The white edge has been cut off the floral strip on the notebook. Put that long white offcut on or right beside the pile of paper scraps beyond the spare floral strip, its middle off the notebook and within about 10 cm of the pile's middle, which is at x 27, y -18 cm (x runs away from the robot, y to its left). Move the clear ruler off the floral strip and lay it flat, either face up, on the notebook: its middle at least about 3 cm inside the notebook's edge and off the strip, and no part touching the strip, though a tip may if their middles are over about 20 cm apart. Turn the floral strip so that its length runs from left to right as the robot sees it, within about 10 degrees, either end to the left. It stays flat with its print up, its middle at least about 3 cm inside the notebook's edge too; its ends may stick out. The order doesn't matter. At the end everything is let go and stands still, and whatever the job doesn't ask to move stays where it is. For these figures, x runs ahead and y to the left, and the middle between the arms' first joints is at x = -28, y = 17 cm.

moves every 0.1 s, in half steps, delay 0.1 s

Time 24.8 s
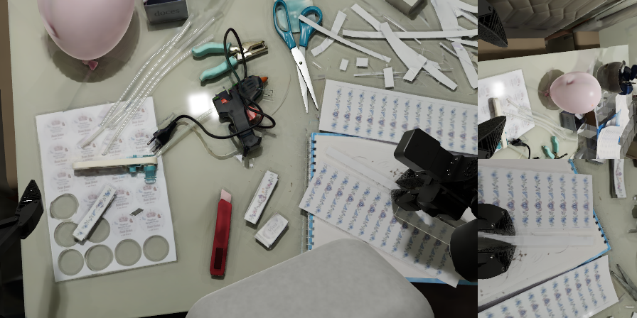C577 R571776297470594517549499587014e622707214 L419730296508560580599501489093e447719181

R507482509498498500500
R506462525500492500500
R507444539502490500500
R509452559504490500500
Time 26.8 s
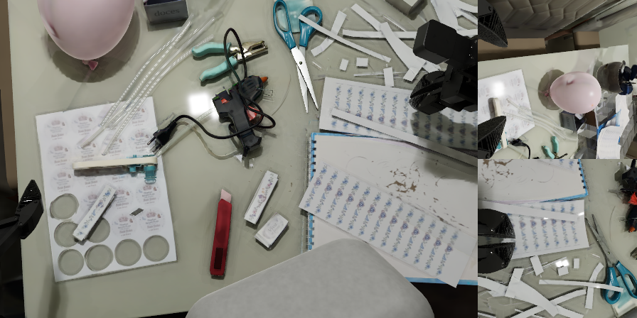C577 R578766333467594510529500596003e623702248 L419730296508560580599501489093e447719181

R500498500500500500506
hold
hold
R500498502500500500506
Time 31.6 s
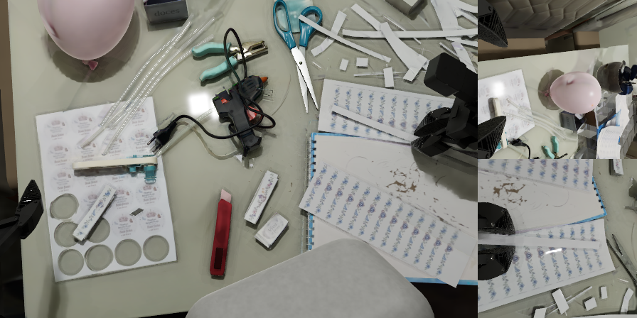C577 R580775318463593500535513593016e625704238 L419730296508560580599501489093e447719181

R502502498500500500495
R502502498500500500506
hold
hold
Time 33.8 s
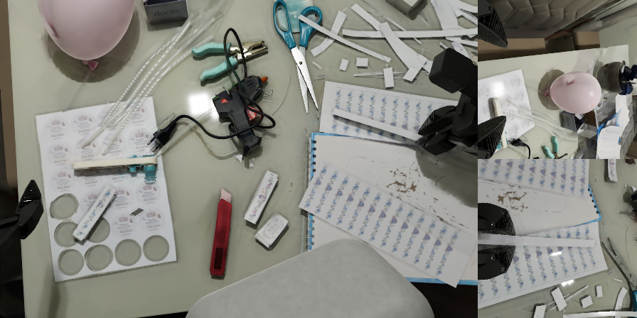C577 R581770317463593500535514593015e626702239 L419730296508560580599501489093e447719181

R498498504
hold
hold
hold
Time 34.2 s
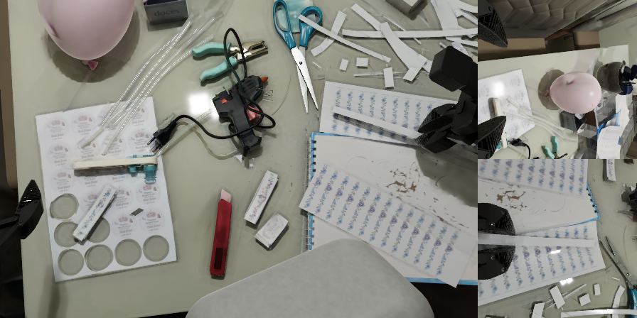C577 R580769318463593501535513593015e626702240 L419730296508560580599501489093e447719181

hold
R500488504
R501476510
R502478540504496498500
R500486566508492499500
R501494554506494501500
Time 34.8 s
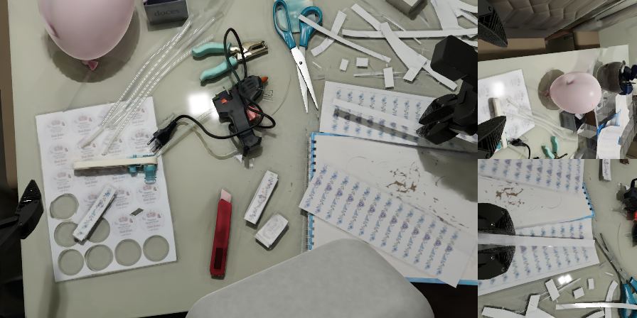C577 R580766325463593502532511594015e626701244 L419730296508560580599501489093e447719181

R501496554506494501500
R500500562508492501500
R501498574508492501500
R502498548504496500500
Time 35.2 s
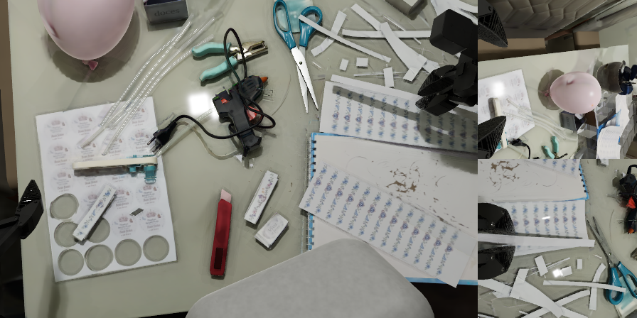C577 R581766337462593504526507596015e622700252 L419730296508560580599501489093e447719181

R501498550506496501500
R500502562508492501500
R502500570508492501500
R502498546
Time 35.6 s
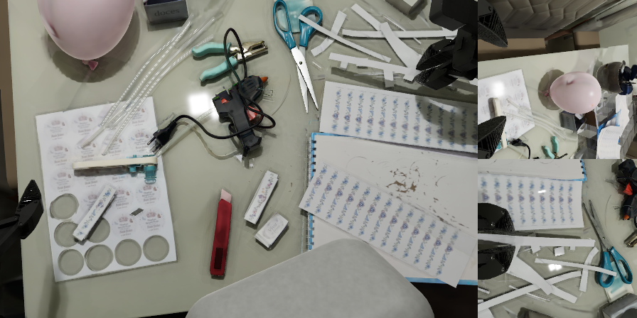C577 R581766348461592506521502598015e618699259 L419730296508560580599501489093e447719181

R501510534502498498500
R499522532504496498500
R499522530
R502518524
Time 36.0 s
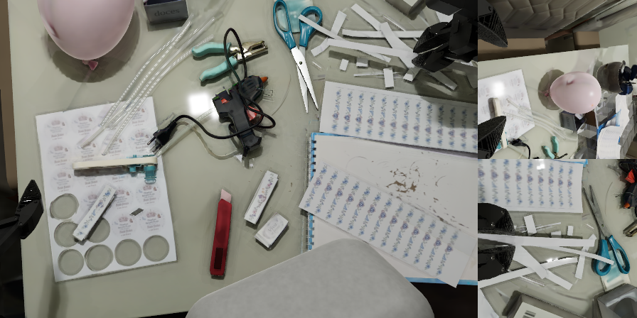C577 R581769355462592508519500598015e614698265 L419730296508560580599501489093e447719181

R501518514
R500518504
R502516500
R500514500
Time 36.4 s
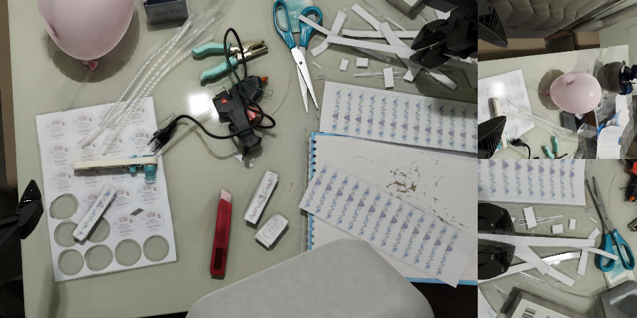C577 R581772356462592508520500598015e612698267 L419730296508560580599501489093e447719181

R500512500
R500512500
R502512500
R500510500
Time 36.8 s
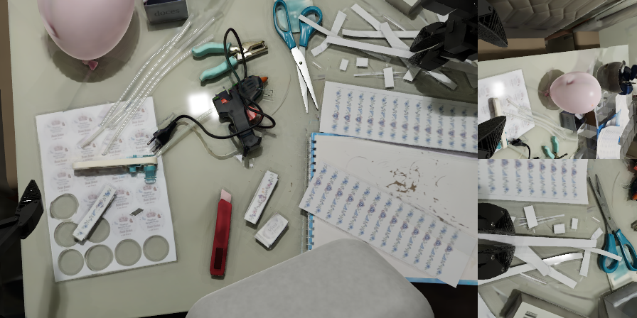C577 R581774356462592508520500598015e611698267 L419730296508560580599501489093e447719181

R500506500502498500515
R500502502502498500515
R502502500500500500512
R502500500500500500505
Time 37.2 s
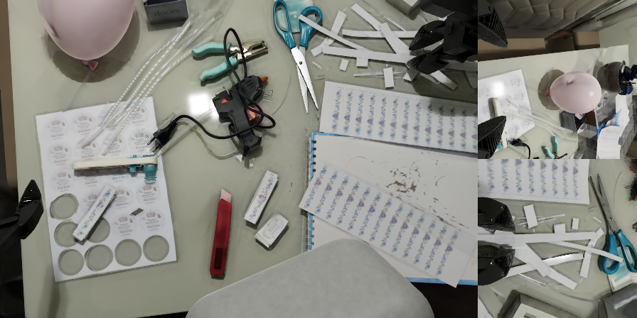C577 R581775356462592508519499598028e611698267 L419730296508560580599501489093e447719181

hold
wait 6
R500474500
R500450500
R504436476500504500505
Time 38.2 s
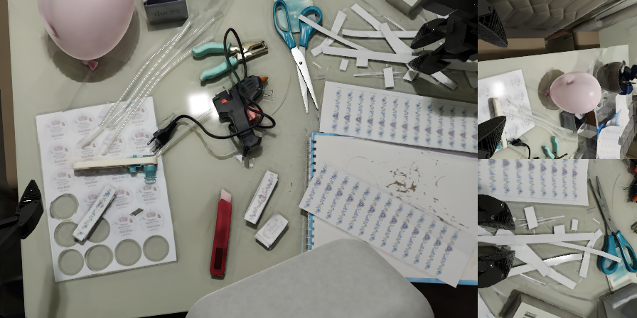C577 R581770356462592508519499598029e614698265 L419730296508560580599501489093e447719181

R507436448500506500505
R506464430500506498507
R507490426500506498505
R507504420498506500500
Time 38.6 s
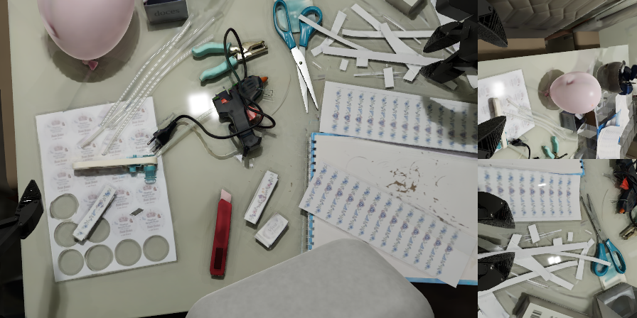C577 R582761345463592510524499597036e621698256 L419730296508560580599501489093e447719181

R506504452
R506504452500506498500
R508500438500508498500
R507504422498508500500
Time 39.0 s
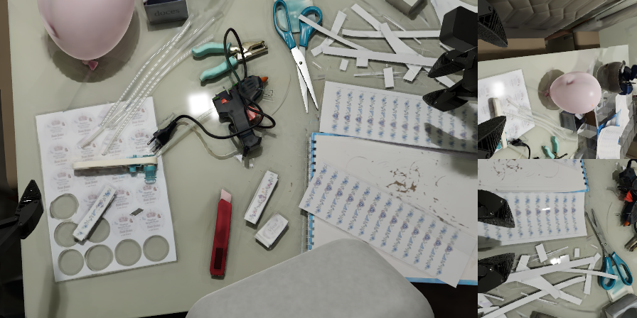C577 R583762333464593511528499596036e626699246 L419730296508560580599501489093e447719181

R506504452
R506504452498504498507
R509500441500506498507
R509502424500508498505
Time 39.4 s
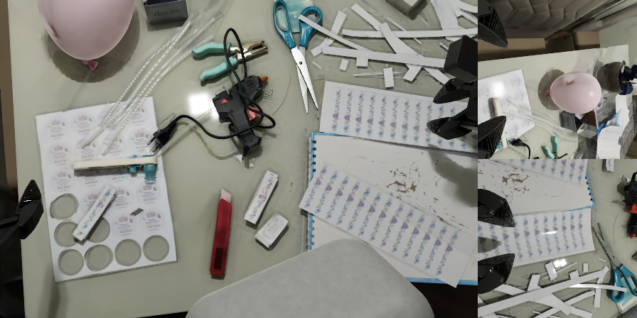C577 R585762322465593513532499595041e629699236 L419730296508560580599501489093e447719181

R506504450
R504502450498504500500
R510500439500508500500
R509504424498508500500
